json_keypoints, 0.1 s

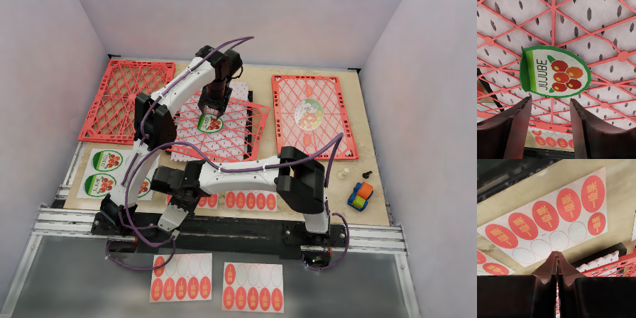R 100 102 75, 9 25 -97, 32 91 26, 0. L 394 60 102, 17 12 -98, -19 -97 -15, 44. Camera -180 -47 867, 46 0 -89, 5 -100 2
{"right": {"points": [89.3, 72.8, 191.2, 97.1, 93.2, 72.8, 103.4, 111.4, 78.0]}, "left": {"points": [373.3, 45.4, 218.8, 387.9, 28.7, 96.6, 400.4, 90.9, 106.5]}}

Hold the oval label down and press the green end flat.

{"right": {"points": [89.3, 72.9, 191.0, 97.1, 93.3, 72.6, 103.4, 111.6, 77.8]}, "left": {"points": [373.2, 44.8, 215.8, 387.3, 28.5, 93.5, 400.1, 90.4, 103.5]}}
